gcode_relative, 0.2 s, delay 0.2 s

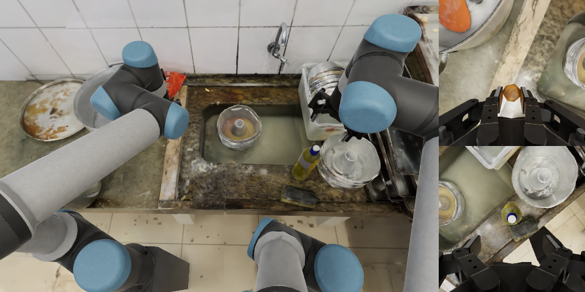R 334 -287 326, 1 -1 -100, -68 -73 0, 85. L 445 190 189, 1 -1 -100, 36 -93 1, 26. Camera -29 -19 885, 48 3 -88, 2 -100 -2

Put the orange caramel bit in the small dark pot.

T1 G91 G1 X0.0 Y0.0 Z0.0 A0.0 B0.0 C0.0 S83.0
T2 G91 G1 X-24.4 Y52.8 Z6.2 A-0.1 B-0.1 C-4.5 S25.8
